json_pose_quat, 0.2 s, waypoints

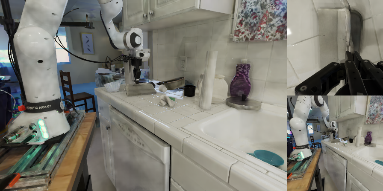R 400 448 80, -3 -3 -100, -12 99 -2, 9. Camera 288 -620 284, 14 95 -27, 99 -15 -3
{"arm": {"position": [0.400, 0.448, 0.080], "rotation": [0.018, 0.059, -0.998, 0.013], "gripper": 0.009}}

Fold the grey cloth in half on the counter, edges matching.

{"arm": {"position": [0.413, 0.459, 0.074], "rotation": [0.004, 0.058, -0.998, 0.008], "gripper": 0.034}}
